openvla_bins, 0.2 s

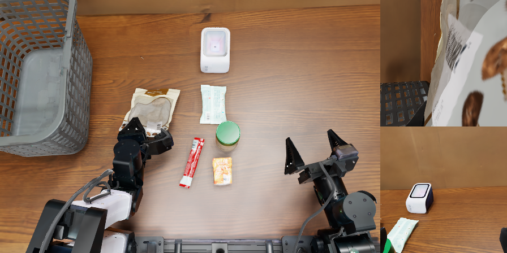R 274 29 731, -23 -90 37, 97 -17 17, 101. L -147 -6 884, -5 -72 69, 13 68 72, 21. Camera 915, -5 -33 -94

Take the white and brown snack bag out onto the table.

128 128 128 128 128 128 254 128 130 132 128 128 128 43
